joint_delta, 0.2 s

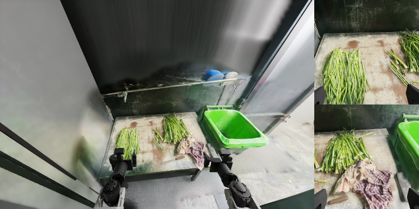R joints 32 -3 -4 126 -5 -27 0, 438 -253 347, 93 -1 -38, -2 -100 -1, 89. L joints -31 3 3 -127 5 26 0, 446 243 358, 94 0 -35, 1 -100 2, 89. Torso joints -108. Base. Head 0 42. Camera 153 64 966, 76 0 -65, 0 -100 -1

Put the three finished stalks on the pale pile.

B509497500
